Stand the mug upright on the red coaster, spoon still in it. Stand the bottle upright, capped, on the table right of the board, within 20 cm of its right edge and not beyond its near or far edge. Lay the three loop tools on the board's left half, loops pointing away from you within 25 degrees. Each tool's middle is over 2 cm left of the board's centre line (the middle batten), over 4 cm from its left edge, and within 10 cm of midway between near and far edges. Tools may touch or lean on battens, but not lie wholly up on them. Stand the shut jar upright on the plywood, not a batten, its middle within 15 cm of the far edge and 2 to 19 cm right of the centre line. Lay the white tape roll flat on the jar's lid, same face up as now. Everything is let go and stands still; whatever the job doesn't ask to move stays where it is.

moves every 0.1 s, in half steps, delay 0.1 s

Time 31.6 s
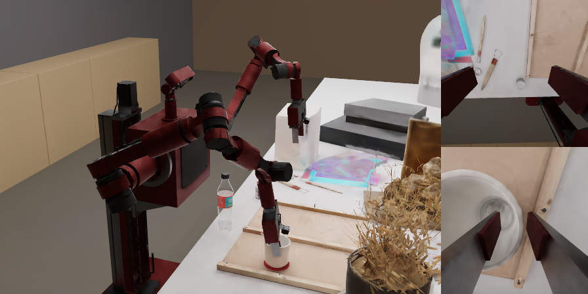C520 R544720603520598497485500401032e493598556 L580668740509600497464501407091e541581811 E501547

R499408503
R487396522501504502500
R474396544501506504500
R455416574502508506500
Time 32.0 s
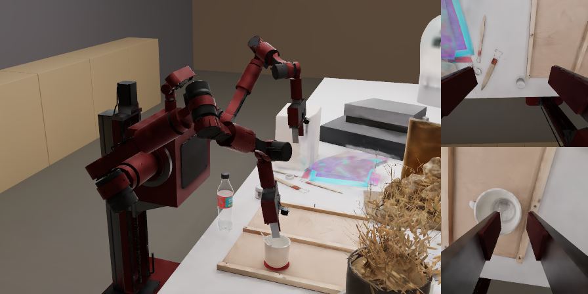C520 R542701606519598497484500401032e486590557 L580668740509600497464501407091e541581811 E501547

R444434596503510507500
R437446605504510509500
R436452607504510509500
R434454608501510508500
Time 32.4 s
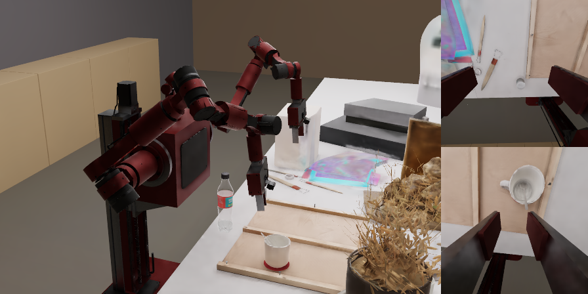C520 R530688625512599498476501403032e482582569 L580668740509600497464501407091e541581811 E501547

R434454608501510508500
R436454607501510508500e489484573
R436454607504510509500
R438456602504510509500
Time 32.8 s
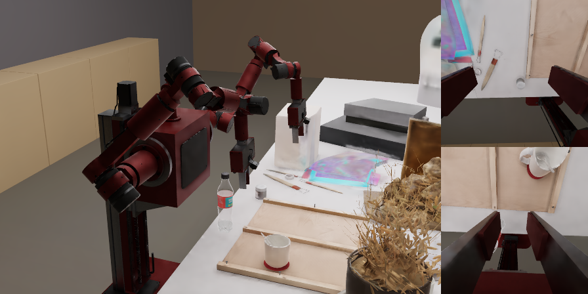C520 R517678648506600498467500406032e479577585 L580668740509600497464501407091e541581811 E501547

R440456597501510508500
R451466580500508506500
R462474563500506504500
R475482541
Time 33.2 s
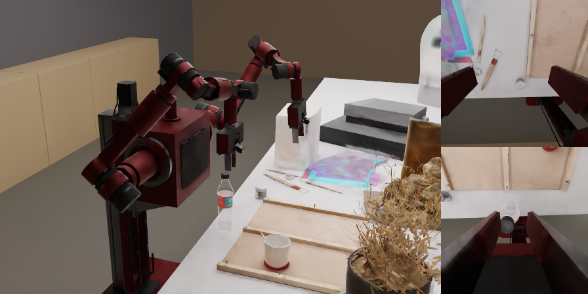C520 R505670667500600499461499408032e476576598 L580668740509600497464501407091e541581811 E501547

R484488525501502502500
R493494511e511508500
R499498503e513508495
R500500500
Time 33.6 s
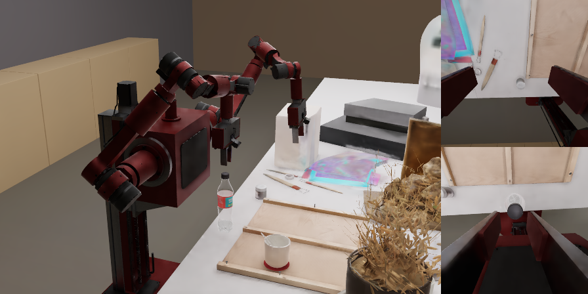C520 R502668672499600499460499409032e475576602 L580668740509600497464501407091e541581811 E501547

hold
hold
R498512501500500500530
R496526500500500500530
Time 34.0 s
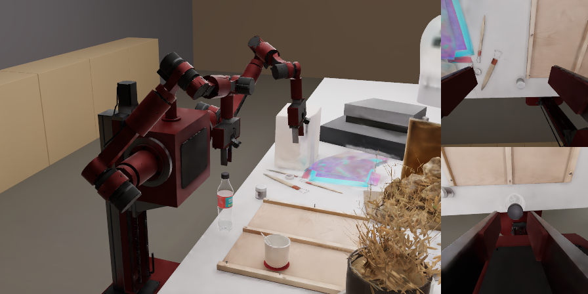C520 R502668672499600500459499409042e476577602 L580668740509600497464501407091e541581811 E501547

R496544500500500500509
R496556500
R496548500
R497538499
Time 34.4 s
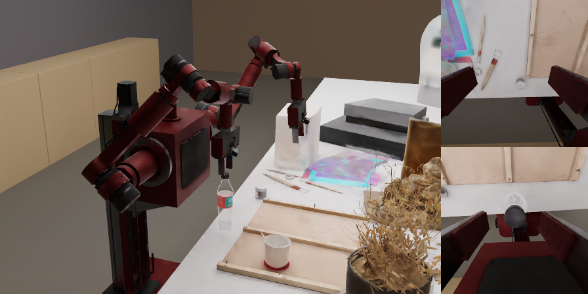C520 R502677672499600500459499409062e478579602 L580668740509600497464501407091e541581811 E501547

R498526501
R498516501
R500506500
hold
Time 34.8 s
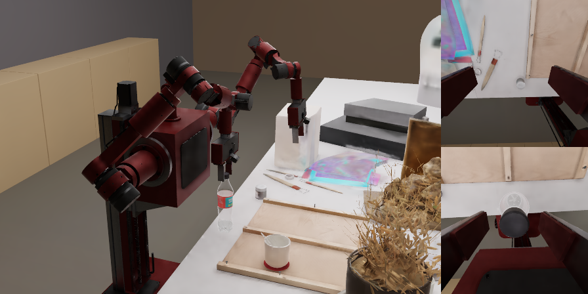C520 R501682672499600500459499409062e480580603 L580668740509600497464501407091e541581811 E501547

hold
hold
R500498500499500498460
R500498500499500498460
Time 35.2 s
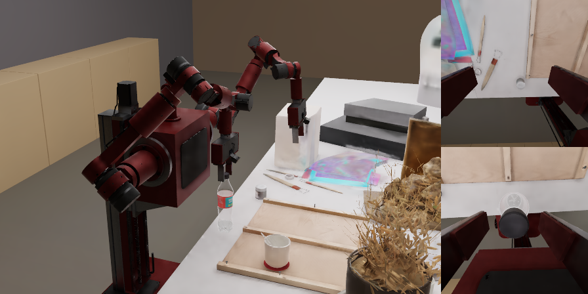C520 R501682672499600500459499409051e480580603 L580668740509600497464501407091e541581811 E501547

R500498500500500500460
R500498500500500500470
R500500500500500500471
R500498500500502500471
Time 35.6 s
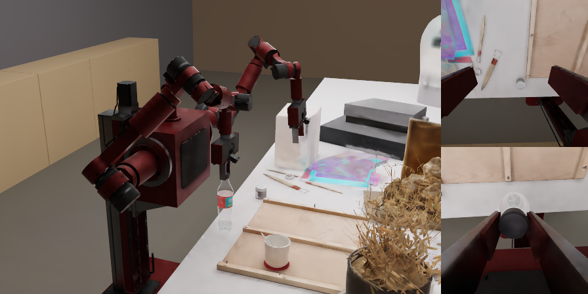C520 R501683672499600499459499409030e480580603 L580668740509600497464501407091e541581811 E501547

hold
hold
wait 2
R500490500
R500478500
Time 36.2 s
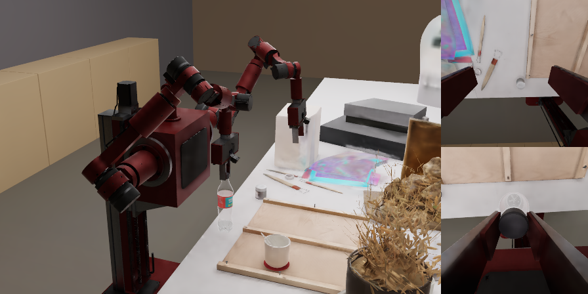C520 R501682672499600499459499409030e479580603 L580668740509600497464501407091e541581811 E501547

R500456496
R501436491
R506438470
R506448448
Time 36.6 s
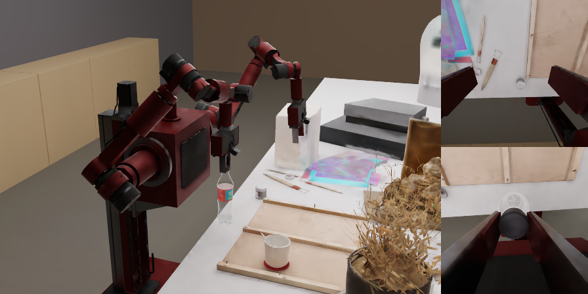C520 R501673670499600499459499409030e477577600 L580668740509600497464501407091e541581811 E501547

R510468417
R512484395
R514494384
R513496382
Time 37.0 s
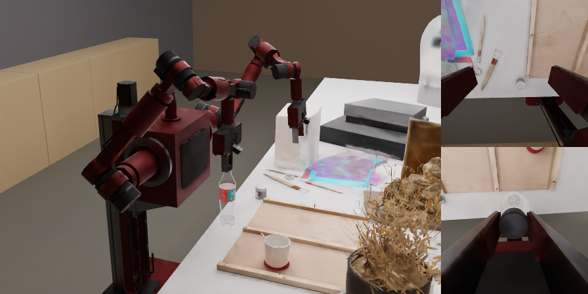C520 R503667652500600499459499409030e474573584 L580668740509600497464501407091e541581811 E501547

R513498382
R513498382
R514498379
R513498380
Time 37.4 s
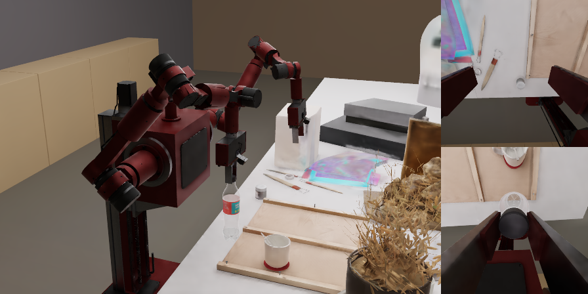C520 R506667627500600499459499409030e469573562 L580668740509600497464501407091e541581811 E501547

R513498380
R513498380
R513498382
R513498382
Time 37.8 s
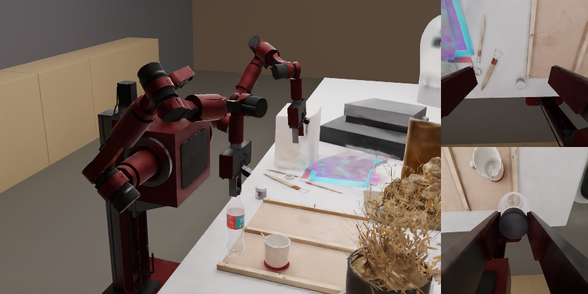C520 R509667601500600499459499409030e462577543 L580668740509600497464501407091e541581811 E501547

R512500391
R511504398
R507520416
R506534431
